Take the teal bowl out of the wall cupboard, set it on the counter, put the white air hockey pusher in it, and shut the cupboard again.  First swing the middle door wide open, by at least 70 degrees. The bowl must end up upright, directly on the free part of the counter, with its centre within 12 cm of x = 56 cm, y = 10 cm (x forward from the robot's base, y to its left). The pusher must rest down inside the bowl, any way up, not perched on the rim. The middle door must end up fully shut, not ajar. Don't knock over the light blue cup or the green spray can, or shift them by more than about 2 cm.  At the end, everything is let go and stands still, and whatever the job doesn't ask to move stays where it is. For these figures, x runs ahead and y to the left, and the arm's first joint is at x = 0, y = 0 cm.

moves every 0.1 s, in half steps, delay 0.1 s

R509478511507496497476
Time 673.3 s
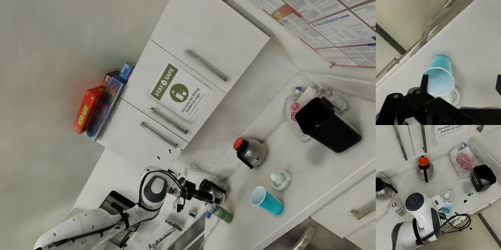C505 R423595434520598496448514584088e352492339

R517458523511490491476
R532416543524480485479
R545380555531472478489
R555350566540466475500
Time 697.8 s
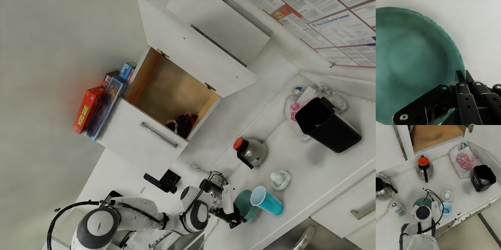C505 R415646453507599514457516411005e371500373

R498500498500500500520
R498500498500500500510
hold
hold
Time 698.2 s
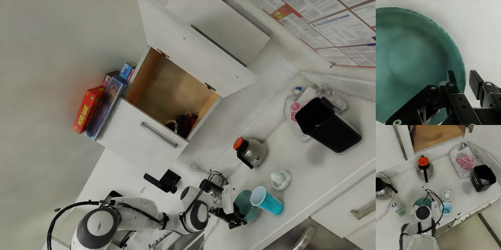C505 R415646453507599514457516411026e371500373

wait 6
R500474498
R500448500
R521416511500512502500
R542390520497526504500
R574406535495546507540
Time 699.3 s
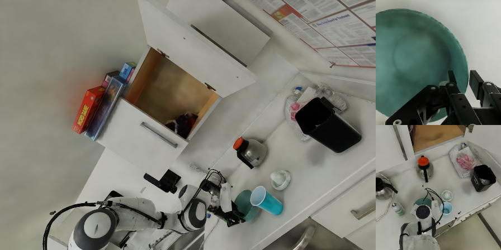C505 R416641454507599515455517412026e371499371

R598432548493560509540
R615464557489568509540
R625488562487572508540
R632504565486574510532
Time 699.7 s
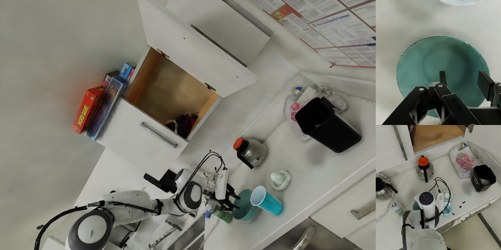C505 R428629460506599514432514428052e372499369

R634510563486576510523
R642512550486576510513
R649512535486576510500
R656512514488576510500e570578575
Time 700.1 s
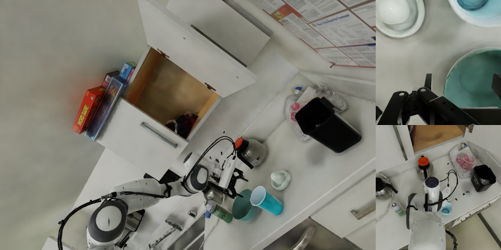C505 R447630466505600508410508456080e378506381

R662512497488576510500e578580562
R656520486488574510500
R646530482490570511500
R602544494493550509500
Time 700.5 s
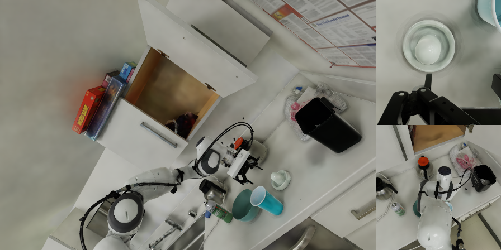C505 R469632464502600504400503491080e387515388

R564556503493532505500
R529542512493518503500
R510522516493512503500
R504502517496508501500
